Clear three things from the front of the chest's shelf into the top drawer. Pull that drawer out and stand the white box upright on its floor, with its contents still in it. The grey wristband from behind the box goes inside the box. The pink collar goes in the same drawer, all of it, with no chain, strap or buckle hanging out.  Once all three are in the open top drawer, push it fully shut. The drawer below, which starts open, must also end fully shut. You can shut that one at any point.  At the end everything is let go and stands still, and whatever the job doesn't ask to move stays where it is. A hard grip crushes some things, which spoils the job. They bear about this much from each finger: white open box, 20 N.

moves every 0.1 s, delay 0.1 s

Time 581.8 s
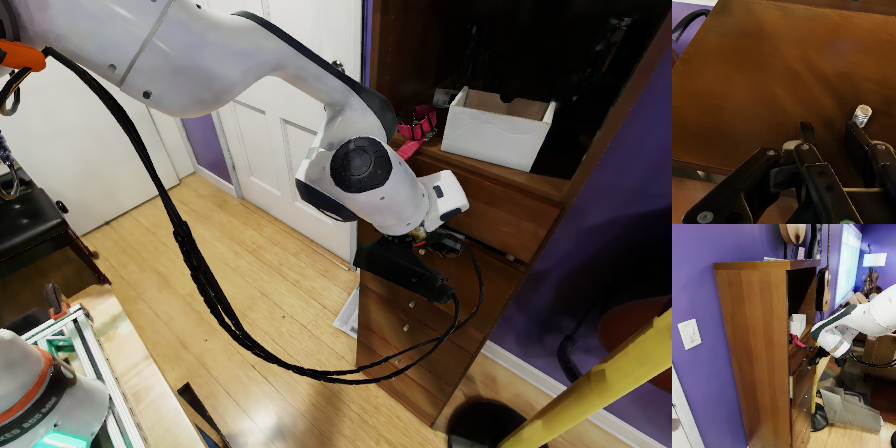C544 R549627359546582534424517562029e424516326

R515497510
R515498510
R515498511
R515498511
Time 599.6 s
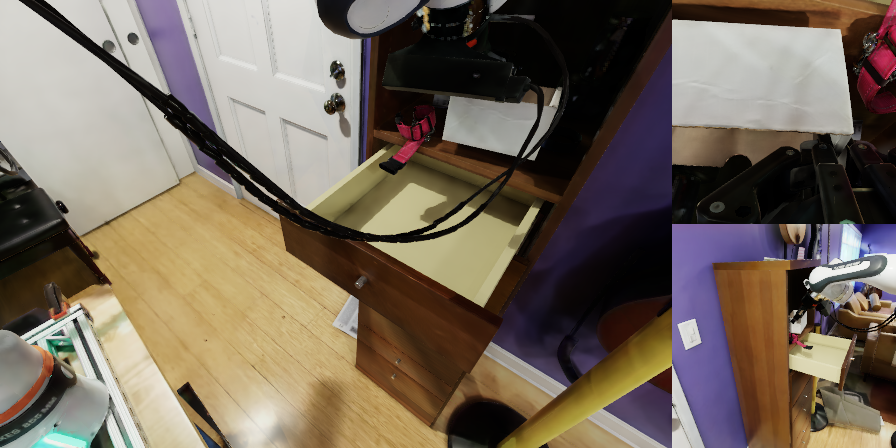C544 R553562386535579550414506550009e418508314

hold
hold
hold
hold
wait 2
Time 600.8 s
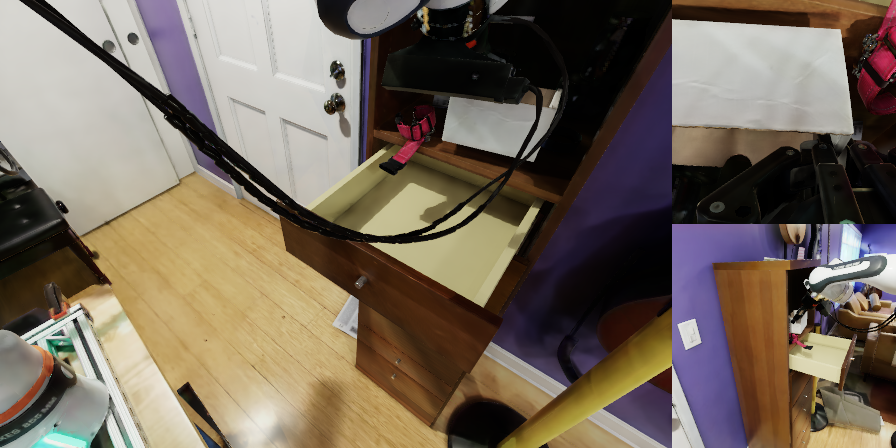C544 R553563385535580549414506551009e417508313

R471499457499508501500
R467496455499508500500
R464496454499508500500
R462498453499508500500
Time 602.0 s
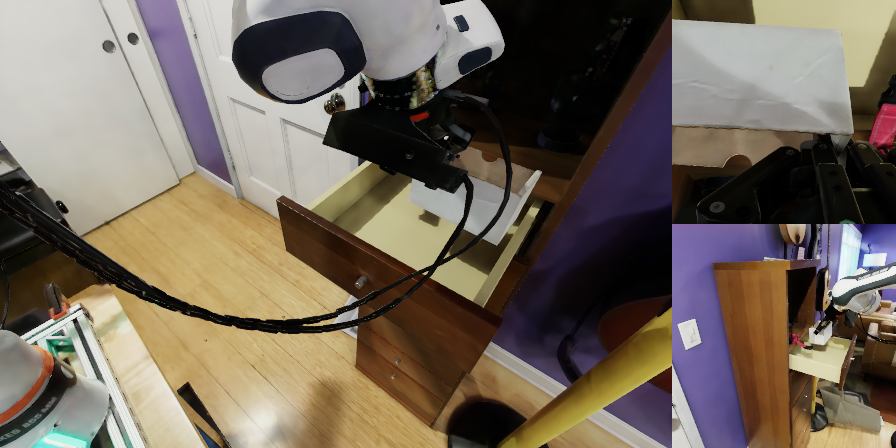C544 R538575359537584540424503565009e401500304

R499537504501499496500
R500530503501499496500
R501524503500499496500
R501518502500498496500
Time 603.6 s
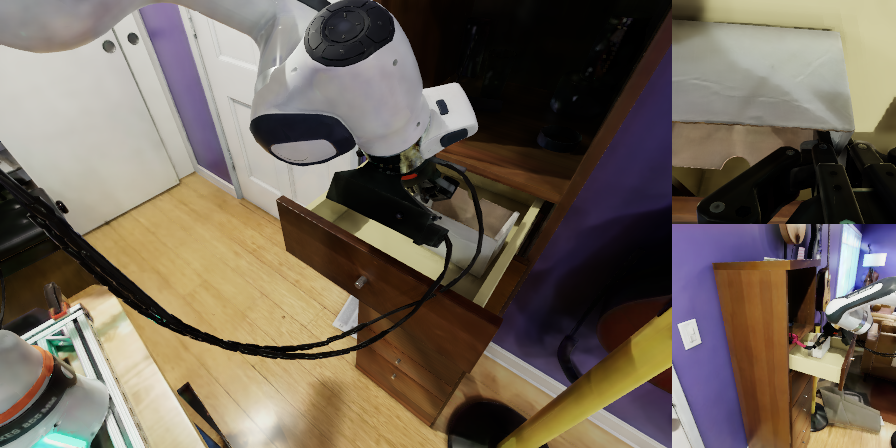C544 R538595360538583540424503565009e407502308

R499501499
R499500498
R499500498
R499500498
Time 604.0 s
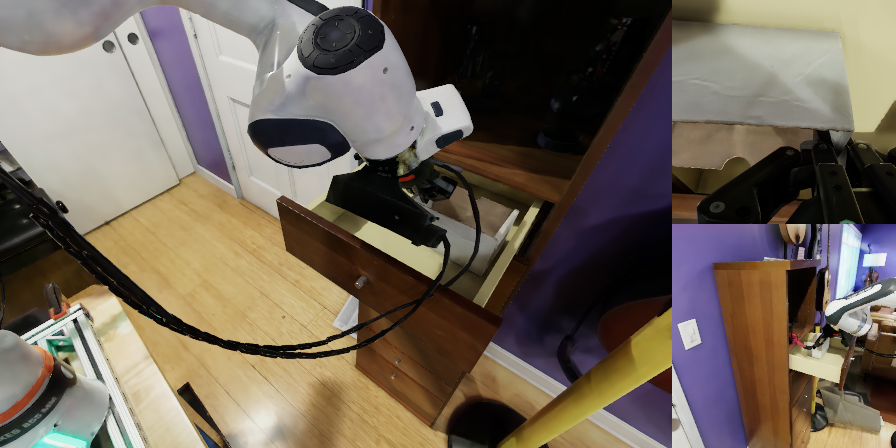C544 R538595361540582541423505564009e407502308

R498500498
R498500498
R498499499
R498500499
R498500499500500501514
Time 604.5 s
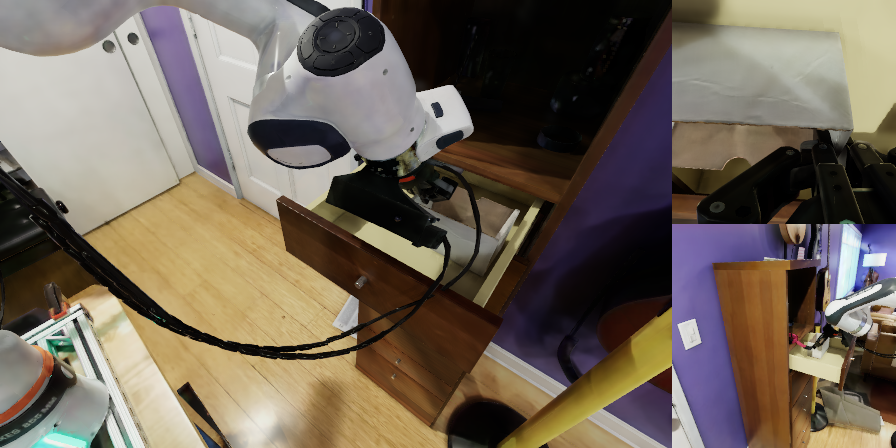C544 R539595361540582541423505564009e407502308

R498500499500500501514
R498499500500500501511
R499499501
R499498501
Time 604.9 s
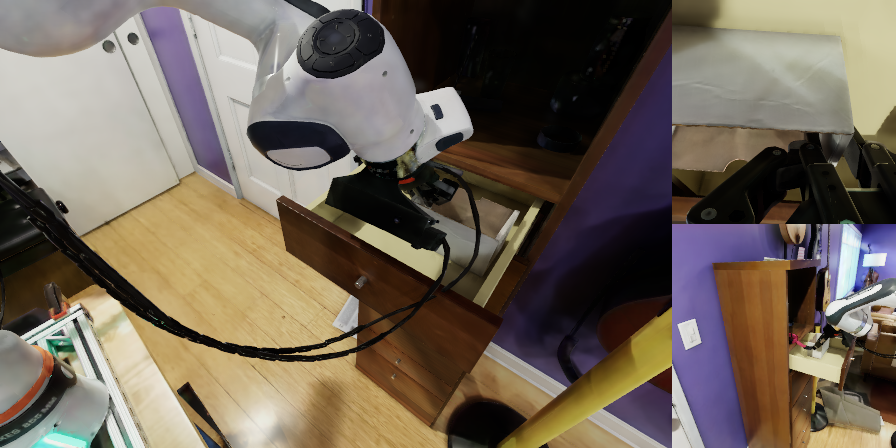C544 R538596360540582540424505564023e407502308

R499499501
hold
hold
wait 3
R499486500
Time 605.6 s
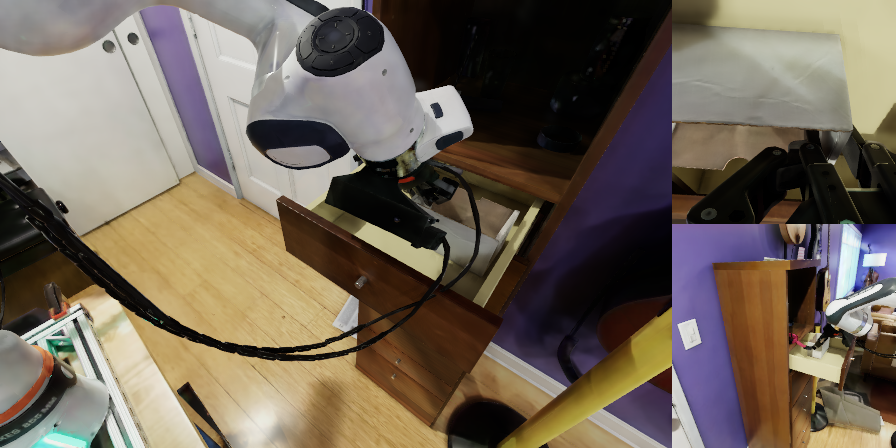C544 R538595360540582541424505564023e407502308

R498472499
R500449502
R501432504
R504423511
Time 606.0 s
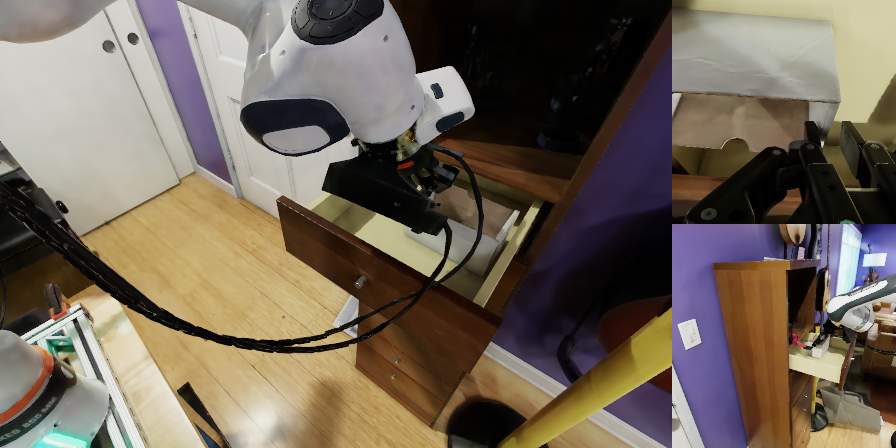C544 R537588361539583540423506563023e404501306

R505422518
R507442529501500502510
R508463535501499503510
R510482538501499504508
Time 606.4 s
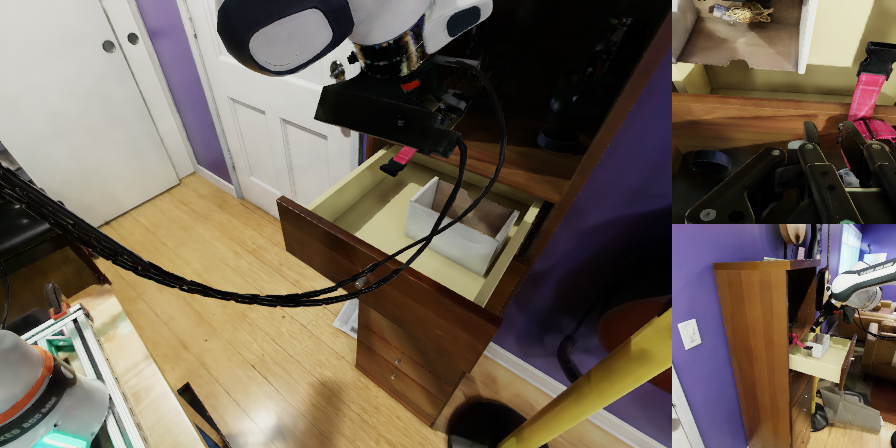C544 R536566365539583541422505563028e399499304

R512492536500499504500
R515498529
R516500526500500502505
R515500522500500502505
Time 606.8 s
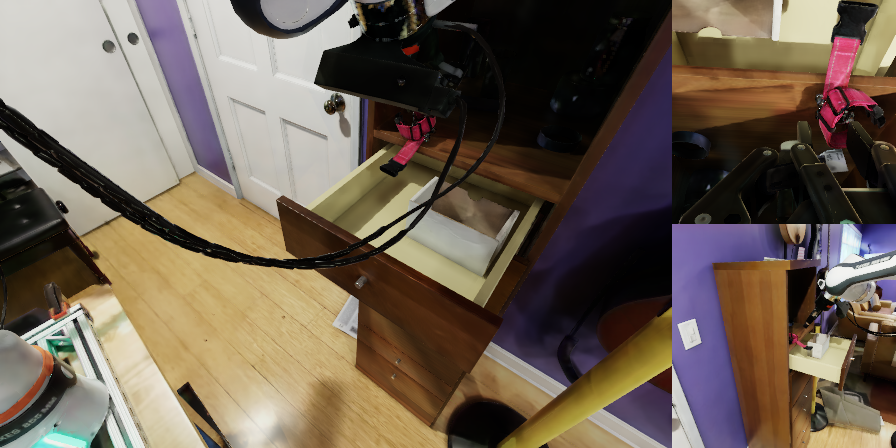C544 R535562374535584542421503561033e400500306

R513500520
R512499519
R512499518
R511500518501500502500
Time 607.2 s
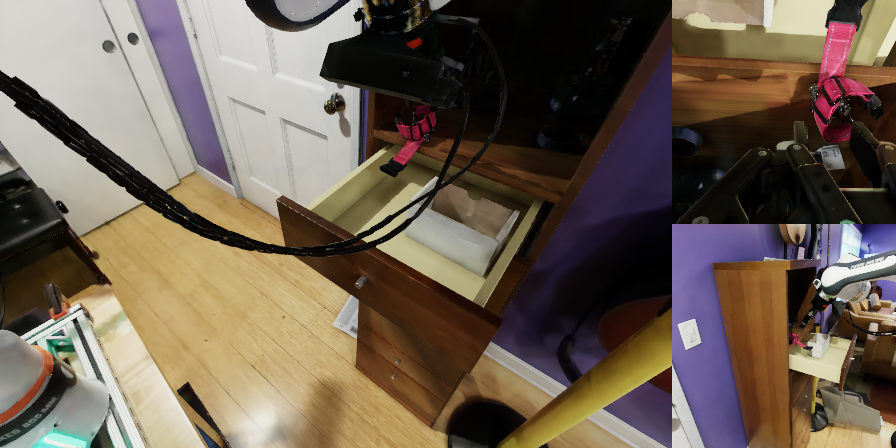C544 R536562378534584542420502561038e403501307

R511500518
R511501516
R511501513
R511501511
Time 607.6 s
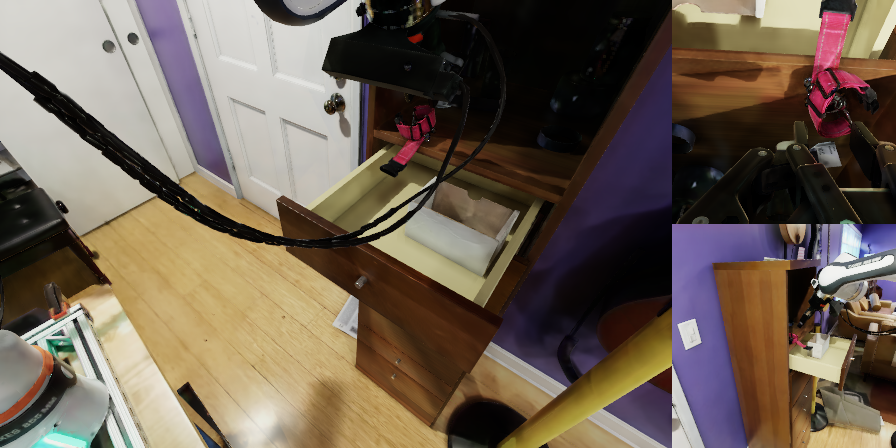C544 R536561380533584542420501560038e404501308

R510501509
R510501509
R509501508
R507501506
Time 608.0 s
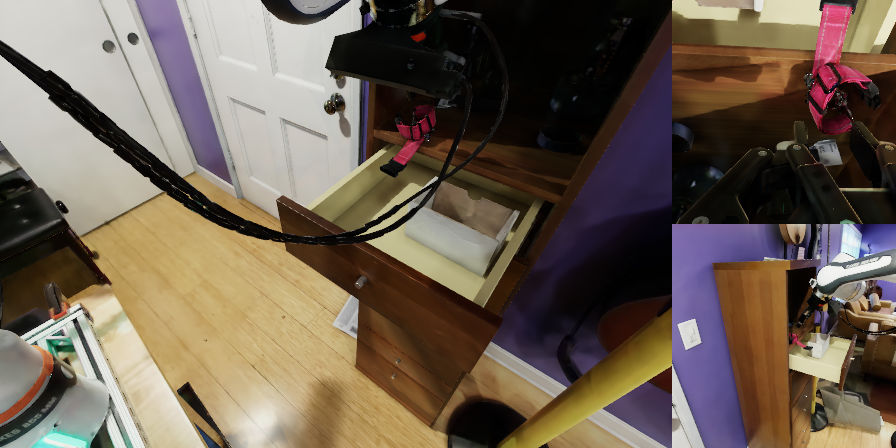C544 R538561382533584543420500560038e405502309

R504500503
hold
hold
R498499498
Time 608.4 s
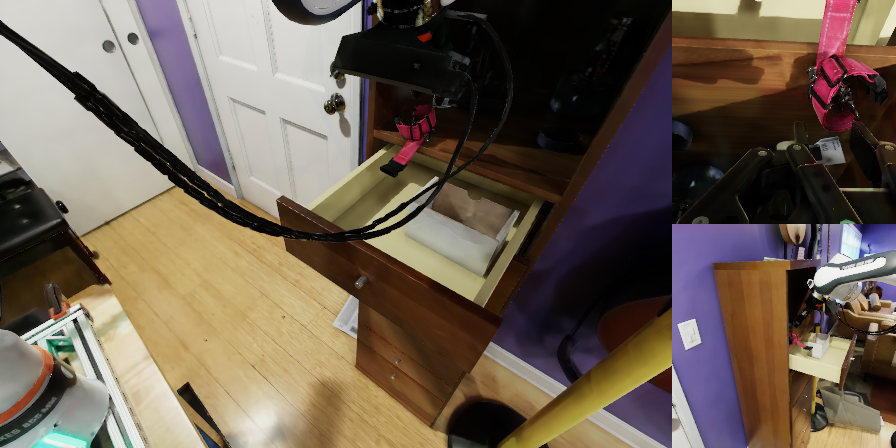C544 R539562383533584543420500561038e408503310

R498499498
R498500498
R498500498
R498500498
R498500498
R497500498
R497500499
R497500499
R497500500
R501507505
R504515511500502500500
R509525518500503500500
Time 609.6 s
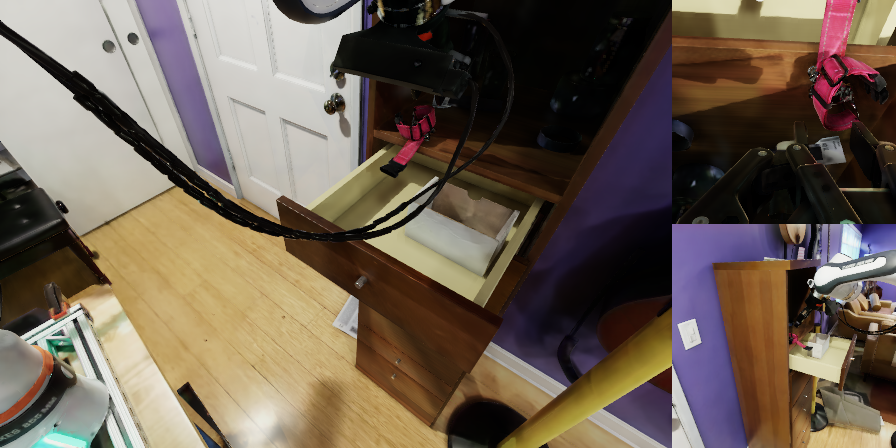C544 R539562383532584543421500561038e408503310

R515533523500504499500
R520537522500504498500
R521538519500504497500
R519534514500503497500
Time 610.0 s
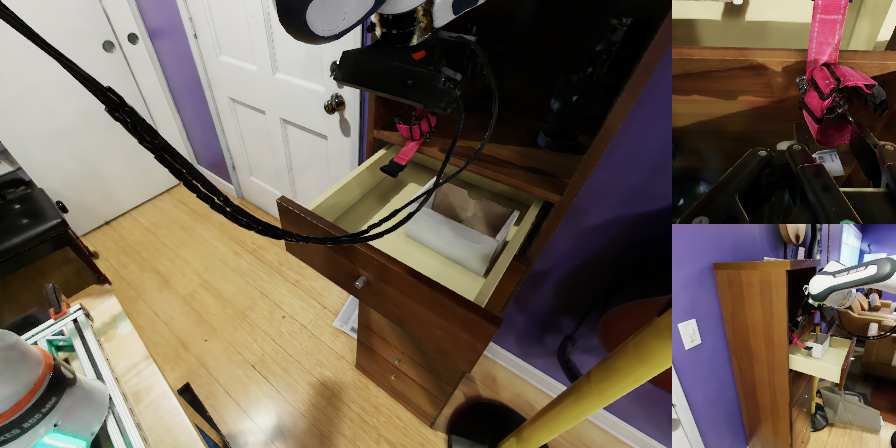C544 R540570388532585542422498562038e410504313

R517530511500502497500
R514520508500502497500
R512512506501502497500
R510506506501501497500
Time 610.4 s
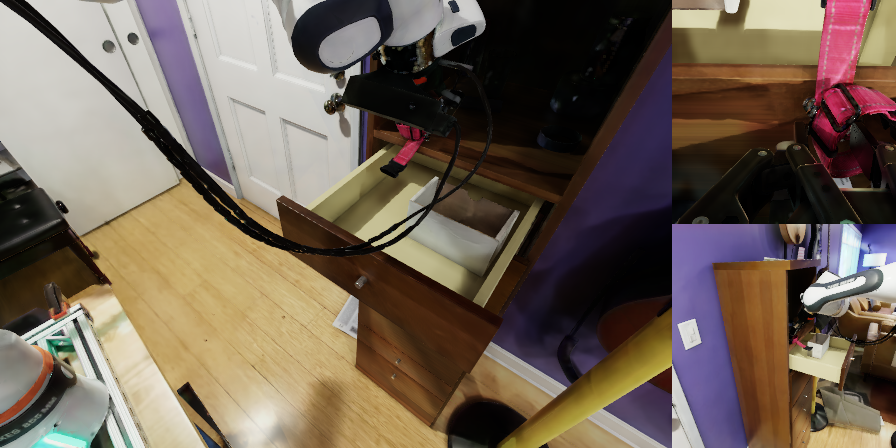C544 R542578390532586541422499563038e414506315

R509503505501501497500
R508503505501501497490
R508503505501501497490
R508503505501501497465
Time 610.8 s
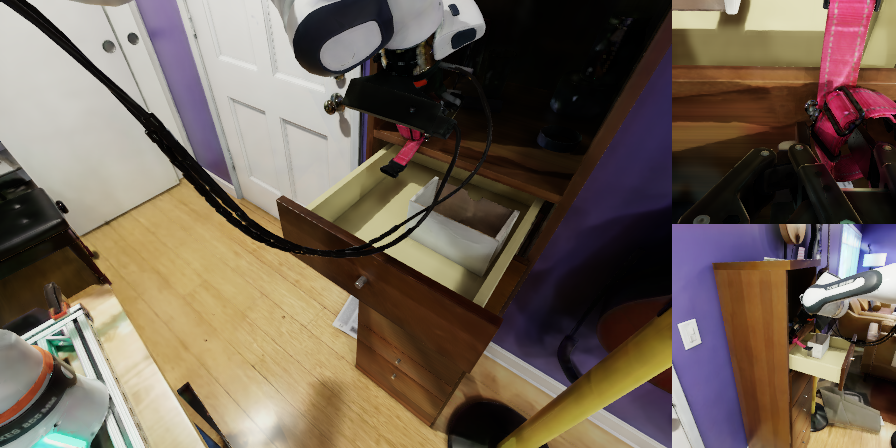C544 R543578390533585541423499563031e414507316

R507504504501501498472
R505504503501501499474
R503503501501501500484
R502501500500500500492
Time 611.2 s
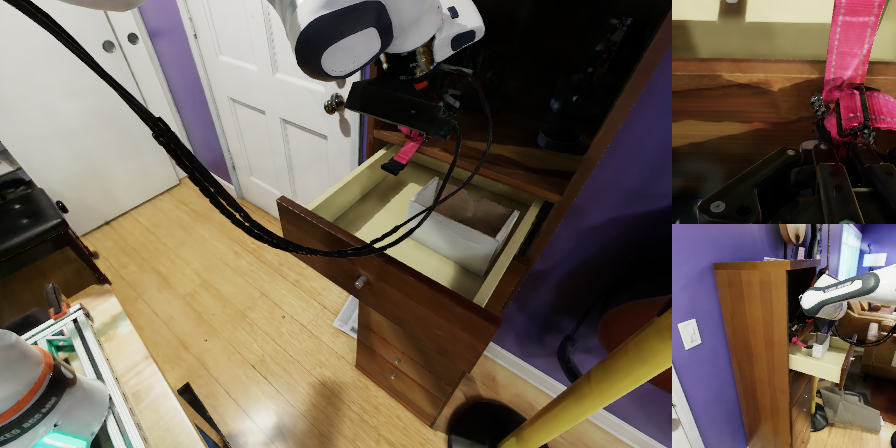C544 R544579392535584541423501564007e415507316

R501501500500500501494
R501501500500500500495
R501501500500500500495
hold
